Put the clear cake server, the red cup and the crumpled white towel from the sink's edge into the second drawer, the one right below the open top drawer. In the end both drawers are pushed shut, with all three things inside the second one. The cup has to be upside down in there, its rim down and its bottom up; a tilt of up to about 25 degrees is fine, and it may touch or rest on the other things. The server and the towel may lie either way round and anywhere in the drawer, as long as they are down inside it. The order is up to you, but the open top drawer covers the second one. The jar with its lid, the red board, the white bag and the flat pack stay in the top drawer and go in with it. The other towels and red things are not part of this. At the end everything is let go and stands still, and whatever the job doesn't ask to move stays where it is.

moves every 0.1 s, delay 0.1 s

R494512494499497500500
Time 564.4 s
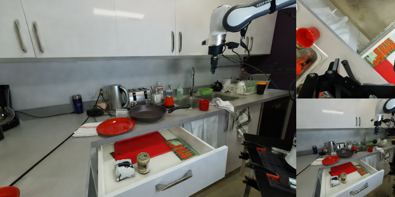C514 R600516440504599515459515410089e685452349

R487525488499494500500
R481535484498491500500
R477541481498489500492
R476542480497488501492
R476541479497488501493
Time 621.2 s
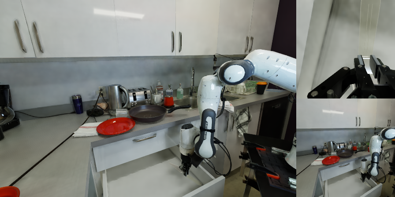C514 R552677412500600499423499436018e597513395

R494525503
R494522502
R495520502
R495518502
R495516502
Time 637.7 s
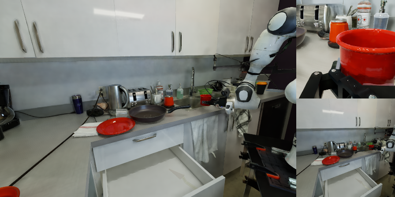C514 R613574495429508570570500571081e668460399

R500501503
R500500503
R500500503
hold
hold
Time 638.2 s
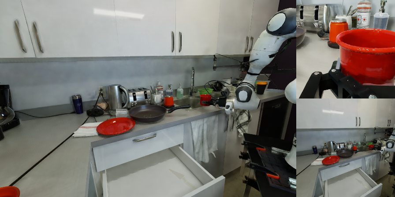C514 R613574496429508570570500571081e668460399

hold
hold
hold
R494501485504497497490
R488501471508494496490
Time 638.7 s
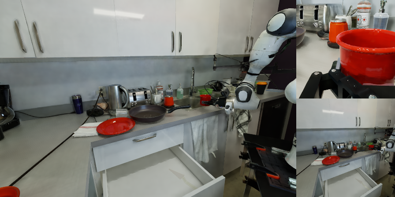C514 R612574496429508570570499572081e668461400

R483502460512492495490
R480503452513490494490
R479503449514490494490
R478502451514490494490
R477502452515490493490
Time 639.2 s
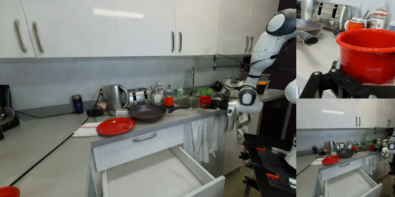C514 R606575482421503561560482578081e668461400

R475502452515490493490
R475502454515491493490
R473504455515491493490
R472505455516490493490
R472505457515491493490
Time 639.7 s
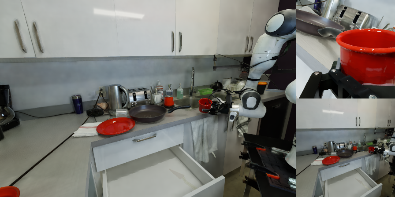C514 R597577466414501551547461579081e666461401

R471506458515491493490
R469507457515491492490
R470507459515491493490
R469508459516491493490
R468509460516491493490
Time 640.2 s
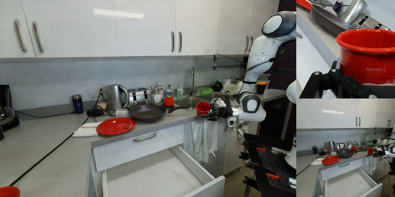C514 R586580452409500541533442575081e663463403

R467511460517491492490
R465512461518491492490
R464514463519491492490
R464517465520492492490
R463519469521493492490
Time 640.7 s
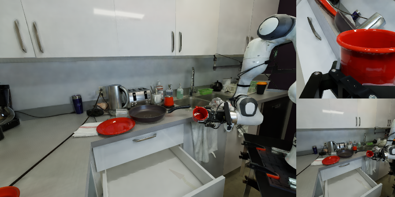C514 R573585437404501528517422560081e657467407

R461522472521493492490
R460525475522494492490
R459527477523494492490
R458529479524494492490
R457531480524493492490e465524513
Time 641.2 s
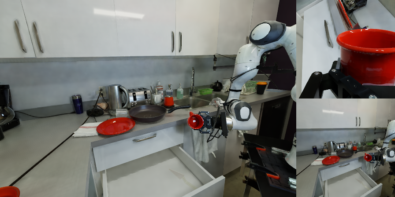C514 R561591428402501519506408538081e650472412

R457532482525493492490e464526512
R457534483526493493490
R458535484527494493490
R459536486527494493490
R459536486527494493490
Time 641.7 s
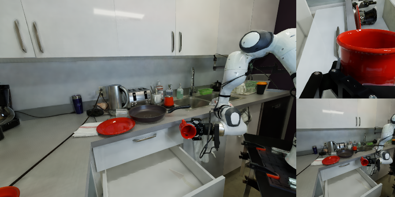C514 R546600420400502509498400506081e639481416

R459536486527494493490
R458535486527494493490
R458535485527494493490
R458535485528494493490
R458535484528494493490
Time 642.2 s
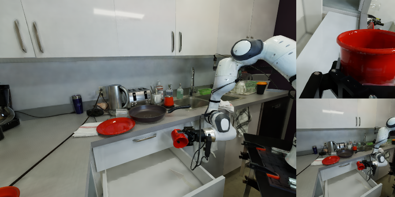C514 R531611414400507500494405469081e627490416

R458535484528493493490
R458535484528493493490
R459535484528493494490
R460536483527492495490
R462537482527492495490
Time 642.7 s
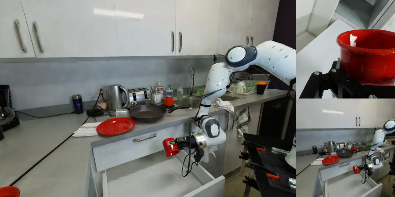C514 R517622407401513491495422438081e616499412

R464539481527491495490e464526476
R466541480526491496490
R467542478526490497490
R469543477525489498490
R471544477525489498490
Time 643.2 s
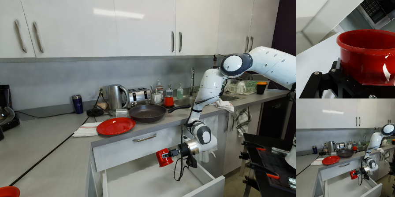C514 R506634399403519482504444417081e605508404

R474545476524487499490e468534467
R476545475523486499490e468535463
R478545472522485500490
R479544470521484501490
R481544470521483501490
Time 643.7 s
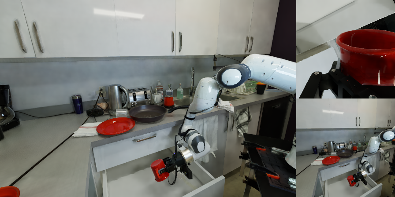C514 R500648390407524473518466408081e596519395

R483545472521483501490e478540459
R483546473521483501490e480541455
R483544471520483501490
R484531475515487502490
R485528479513489502490
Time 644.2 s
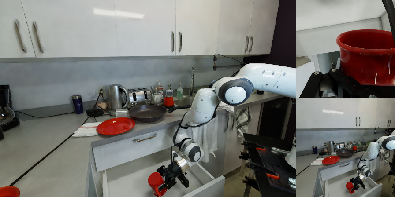C514 R496663379414530460539488409081e590533383

R487526486512491501490e493529466
R489525489511492501490e494528466
R489521490509493501490
R488517490505497501490
R488514494e498522476
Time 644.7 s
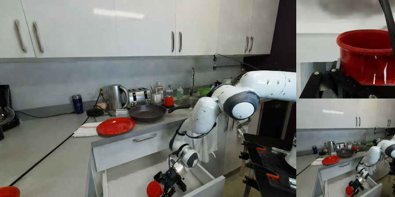C514 R495671375418535454548499413081e588540375

R489512499e499521478
R490510500
R491509498
R491505498
R491504500e501514484
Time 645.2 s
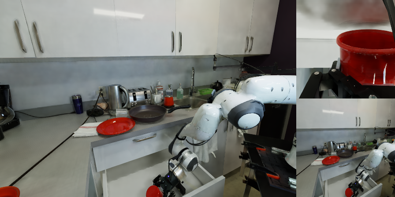C514 R494676375419536454549500413081e588546370

R491505502e501514484
R492503500
R492501498
R492499498
R493499500500502501514
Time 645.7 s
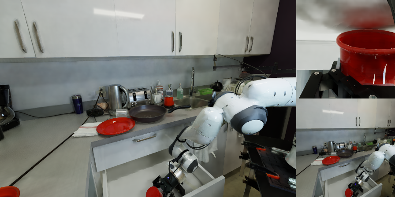C514 R494678375418535454549500413081e588549368

R494499501500502501509
R494499501500502501509
R495499499
R497499498
hold
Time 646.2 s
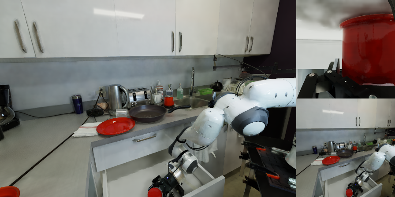C514 R492677375417534455548500412090e588550367

hold
R501501502
R501501502
hold
hold
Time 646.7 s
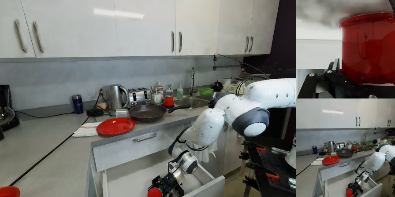C514 R492677375417535456547500412090e588550367

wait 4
R505497503
R510495505
R521487509
R531478512
R533465511e492455489
R531453509e491445484
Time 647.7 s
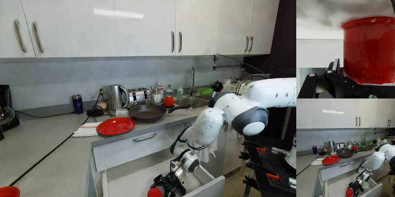C514 R497675378417533455547499412090e588546367

R528446506501501498500
R526442502500502497500
R528442502497507495500
R532444503494510494500e500433478
R536449506490515492500e503435481
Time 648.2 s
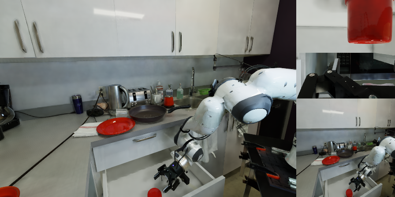C514 R504658384415533458543496410090e586530363

R538453508487519491500
R538458507485522491500
R537459508484523490500
R537461508483524490500
R536462508483524489500
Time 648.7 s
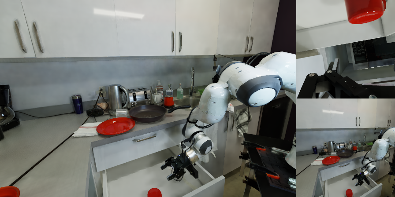C514 R513647389410535473520478405090e588515362

R536462507483524489500e523432518
R536462508483524489500e527431522
R537460510482524490500
R538458512481523490500
R541458512481522490500
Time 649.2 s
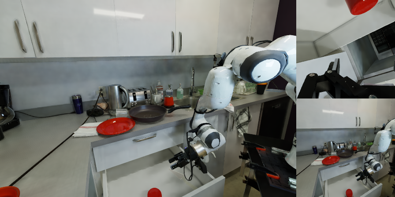C514 R523636397410542492487455412090e595496366

R542459511480521490500
R544459510480520490500e544439520
R545460510480519491500e547442521
R546460511480517492500
R546460511480515492500
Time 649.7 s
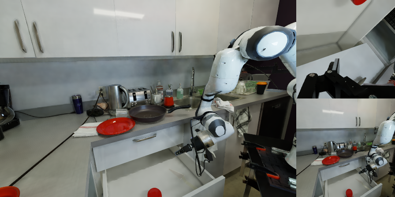C514 R534626405413549504463440429090e604481371

R547461509479512493500
R546462507479510493500
R551460510477509494500
R556458514476509494500
R560456517475510494500
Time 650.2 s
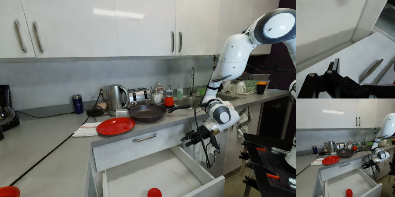C514 R548616413417556503449427455090e619468377

R562455519474510494500
R558457515476509495500
R553460512479508495500
R548465509482507496500
R545468508484507495500
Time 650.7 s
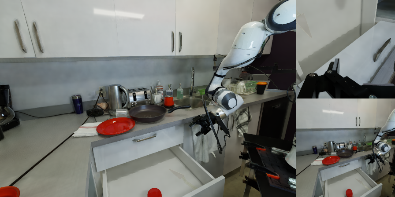C514 R567602425420560497440421488090e638458380

R544470509485507494500
R544471510486507494500
R544472512488507493500
R544472513489507493500
R543473514490507492500
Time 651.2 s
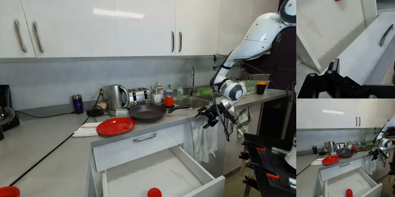C514 R581593434425565495434425508090e652453378

R542474515492507492500
R542475516494508491500
R541476516495508491500
R541478517496507490500
R540478519498507489500
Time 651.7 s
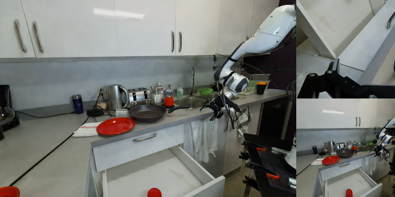C514 R593586443431572496429433520090e662451374

R540480520499507488500
R539480522501507488500
R538481524502507487500
R537481525503507487500
R535482528505506485500
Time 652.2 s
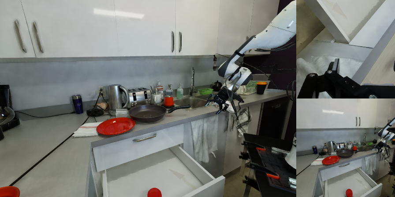C514 R609580455444583502422446530090e670450369

R534483529506506484500
R533484530507505484500
R532485532509505483500
R533485533510505482500
R530486531510504483500
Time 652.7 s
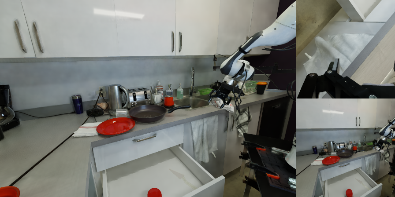C514 R622575467462592513415460533090e672450367

R529487532511504482500
R530488533511504482500
R531488535512504481500
R531489537512504481500
R531490538512503480500
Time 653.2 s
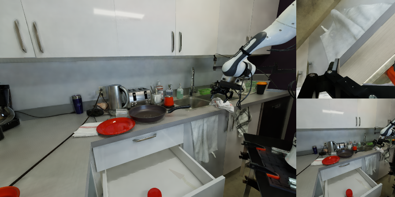C514 R635571479484595526410476535090e670450367

R530490539511503480500
R527491538511503481500
R523491535510503484500
R517492531509502487500
R513493526508501489500
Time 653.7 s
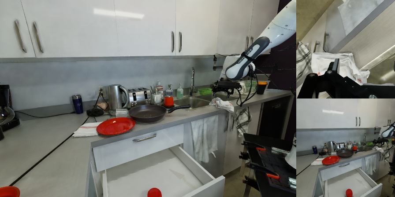C514 R647568491507593536409491540090e667450370

R509494522507500490500
R506495518506499492500
R504495515505498493500
R502495512504498494500
R502495511504498494500
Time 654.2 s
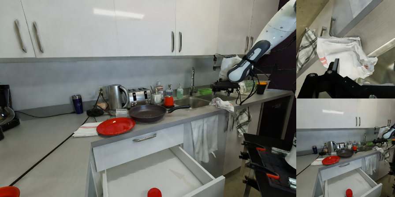C514 R651566496514590541409496541090e666451373

R501495510503498494500
R502496509503498494500
R501496508503498495500
R499497505502498496500
R497497503501498497500
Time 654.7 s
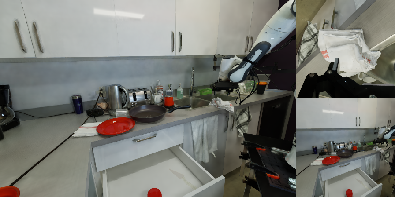C514 R653566499518588543409498542090e665451375

R496497501501498497500
R496497501501498497500
R496497500501498497500
R496498500501498498500
R498498500
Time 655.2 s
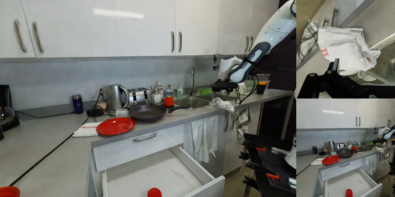C514 R652565499519588544409499541090e665451375

hold
hold
hold
hold
hold
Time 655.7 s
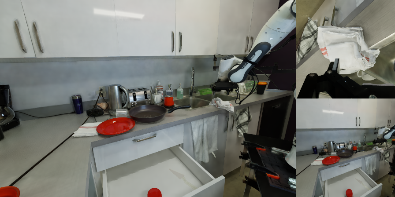C514 R652566500519587545408500539090e665452378

hold
R503509510500495500500
R507518521500490500500
R509527531500487500500
R511535537500486500500
R510539537500489500500
R507541536500491501500
R505541533500494501500
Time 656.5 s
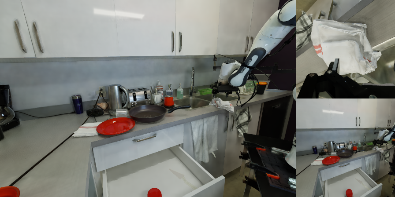C514 R656575508514588546404501529090e664455387

R504540531500496500500
R504536527501497500500
R503532525501497500500
R501526522
R500523519
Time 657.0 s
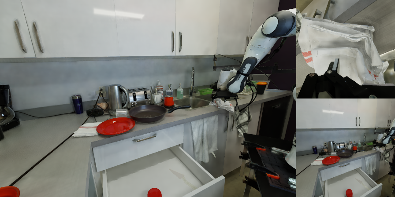C514 R658588516513588545404501527090e662461400

R500517517
R500514514
R499510511
R499510509
R499510508
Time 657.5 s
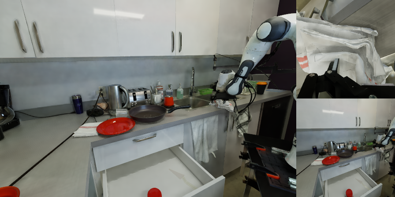C514 R658590518514588545404501526090e661463403

R499510507
R499510507502499501460
R499510507502499501460
R498510507502499501460
R494512506501499502460
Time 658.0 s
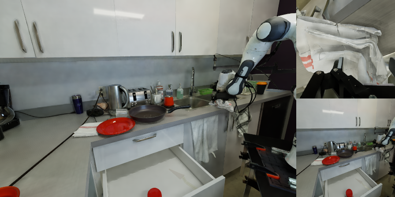C514 R660589518515588546404502527067e661463403

R491514505501498502460
R489515504501498502460
R490515504500498502460
R490514504500498502460
R490514504500498502460
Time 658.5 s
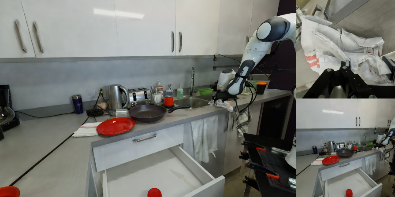C514 R660589519515588546404502527057e661463403

R490514504
R490514504
R490514504
R490514504
R490514504
R490514504
R488506500
R487498495
R482487490
R476476484
R473467477
R474459472
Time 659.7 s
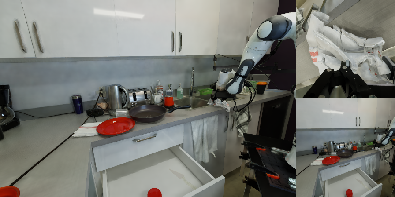C514 R655585518513587547403501525056e661461400

R476455469
R478455467
R481460468
R483465470
R487473474
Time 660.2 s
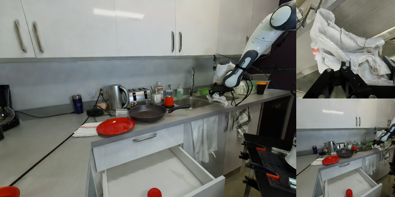C514 R646569511514587548403501526056e662455387

R489480478
R493488483
R496495486
R498499489
R498501490
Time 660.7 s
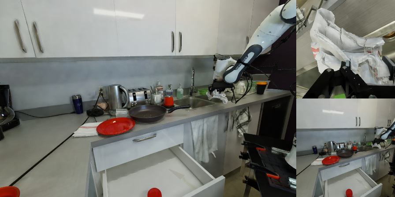C514 R645565508514587548403501526056e663453382

R498500491
R498500492
R498499493
R499498495
R500498497
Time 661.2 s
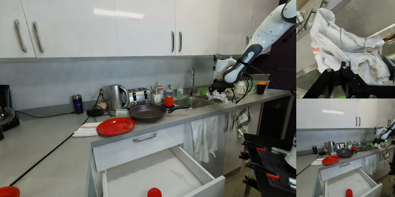C514 R644565506513588546403500525056e663453381

hold
hold
R501501501
R501501502
R500501502
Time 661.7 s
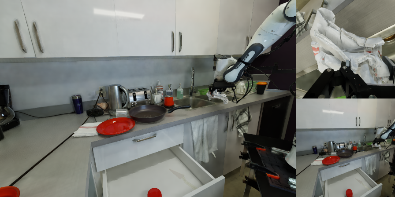C514 R644565506512588546403500525056e663452380

R500501502
R499501502
R499501502
R499501502
R500501502
R500501502
R500501502
R500501502
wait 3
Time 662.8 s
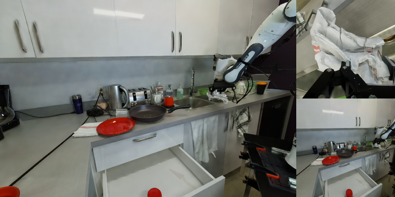C514 R644565506512588546403501525056e663452380

R500500502
R500499502
R499499502
hold
hold
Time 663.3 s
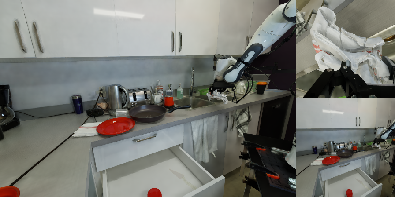C514 R644565506512588546403501525056e663452380

R491501488
R483503475
R476504464
R473503454
R473501448
R476498446
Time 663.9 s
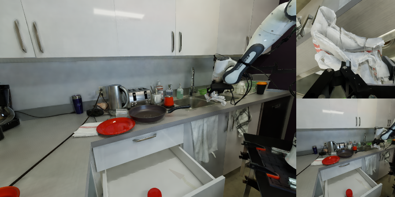C514 R635568498511588546403500524056e663452377

R478497445
R479497446
R480498447
R481498447
R481499447
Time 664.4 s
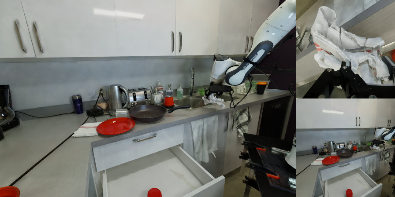C514 R624569483511588545403499524056e664450369

R482499448
R482499449502501498490
R482499450502501498490
R482499451503502498490
R482501452502502498490
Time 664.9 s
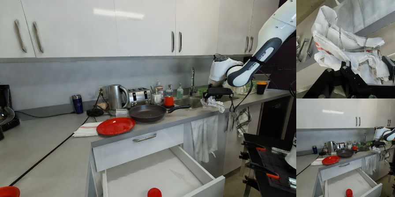C514 R613570466510589545403499524056e665449361

R482502453502502498490
R482503455502502498490
R481506456
R479508457
R479510458
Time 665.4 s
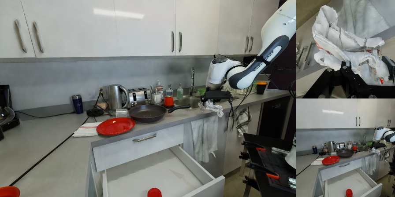C514 R600573450511588546403500524056e664449357

R477512460
R476515462500503499490
R475518464499503499490
R474522467499504499490
R471523471499504499490
